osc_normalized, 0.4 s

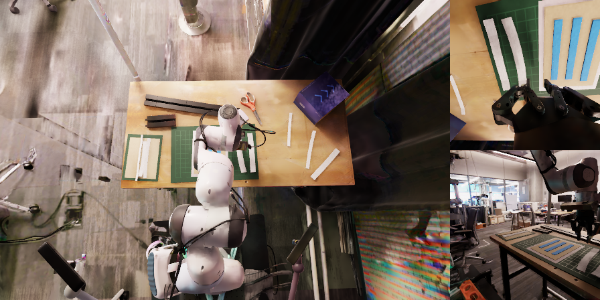R 591 -101 60, -1 -2 -100, 14 99 -2, 37. Camera 225 -60 1308, 24 -1 -97, -3 -100 0

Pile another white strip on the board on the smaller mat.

[0.048, -0.286, -0.001, 0.007, 0.003, -0.002, 0.16]
